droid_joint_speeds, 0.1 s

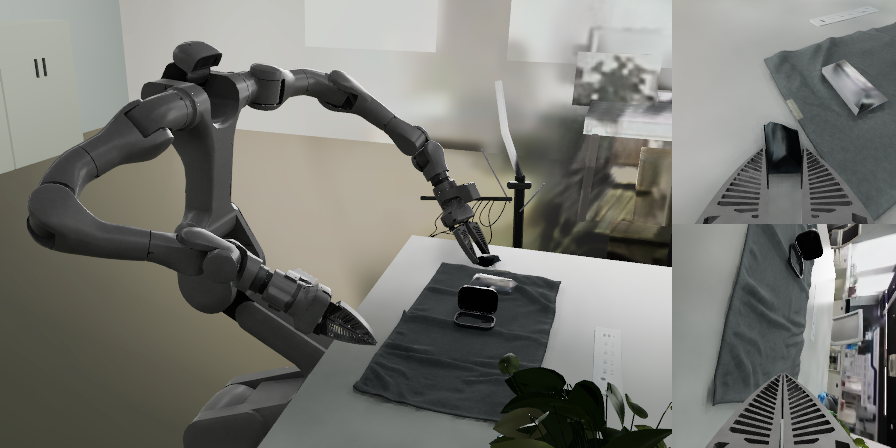R joints -131 -66 10 -133 -34 -21 13, 254 -270 102, 85 22 -48, 46 13 88, 0. L joints 4 78 114 -77 -74 13 -25, 357 442 20, 56 -30 -77, -46 -89 1, 46. Base. Camera 631 -1477 811, -33 88 -34, 94 35 0

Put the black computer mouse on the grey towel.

[0.00, 0.00, 0.00, 0.00, 0.00, 0.00, 0.00, 1.00, -0.13, 0.10, 0.00, -0.15, 0.02, 0.17, 0.00, 0.67, 0.000, 0.000, 0.00]
